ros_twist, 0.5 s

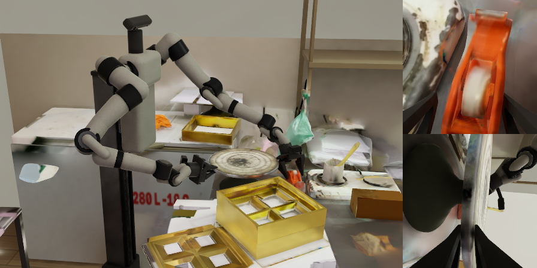R 356 -78 115, 55 80 -23, 14 18 97, 14. L 637 131 45, 43 -43 -79, -79 -60 -10, 67. Camera 904 -1637 865, -34 88 -34, 93 36 0

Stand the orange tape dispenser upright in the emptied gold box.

right_twist: {linear: {x: 0.000, y: 0.000, z: 0.000}, angular: {x: 0.00, y: 0.00, z: 0.00}}
right_gripper: {position: 0.000}
left_twist: {linear: {x: 0.009, y: -0.007, z: 0.009}, angular: {x: 0.00, y: 0.01, z: 0.00}}
left_gripper: {position: 0.069}
